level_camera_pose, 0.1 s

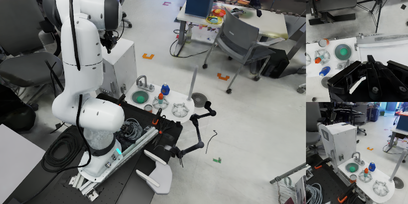R -282 685 956, -7 99 -9, -84 -1 54, 0. Camera 1154, 0 78 62, 100 0 0
R429671489493599491416499554000

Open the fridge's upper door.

R428682494494599492416500555000
